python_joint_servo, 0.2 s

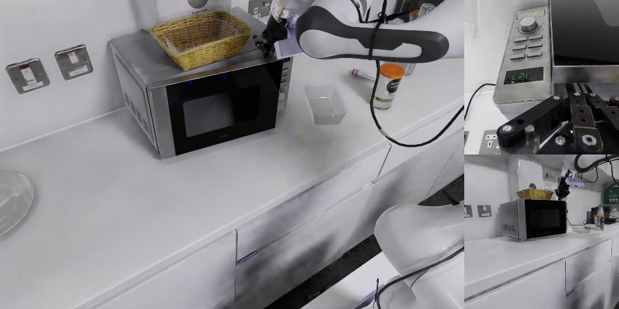R joints -100 43 108 -115 -56 122 36, 624 -97 253, 48 -8 -88, 18 98 1, 0. Camera -54 444 741, 59 -38 -71, -53 -85 0
arm.servo_j([-1.743, 0.743, 1.893, -2.010, -0.973, 2.130, 0.637])
arm.gripper.move(0.000)

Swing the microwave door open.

arm.servo_j([-1.934, 0.822, 2.072, -2.191, -0.978, 2.103, 0.640])
